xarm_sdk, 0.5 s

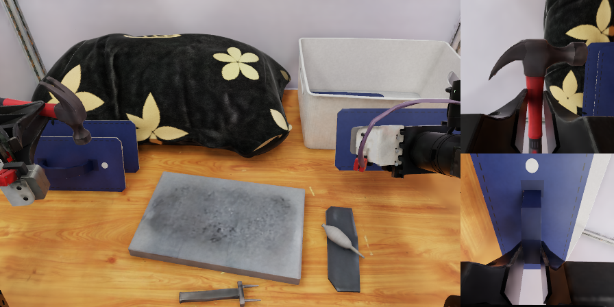R 331 -322 144, 82 17 -55, 55 1 83, 20. L 283 298 235, 75 -66 -1, -2 -1 -100, 22. Camera -155 -23 549, 75 4 -67, 3 -100 -2
right.set_servo_cartesian([330.6, -321.7, 144.1, 123.2, -4.9, 98.8])
right.set_gripper_position(188)
left.set_servo_cartesian([282.7, 297.8, 235.5, -90.3, -0.9, -131.6])
left.set_gripper_position(213)

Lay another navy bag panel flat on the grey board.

right.set_servo_cartesian([281.8, -255.0, 140.3, 142.9, -8.0, 91.0])
right.set_gripper_position(0)
left.set_servo_cartesian([282.8, 297.9, 235.7, -90.3, -0.9, -131.6])
left.set_gripper_position(0)
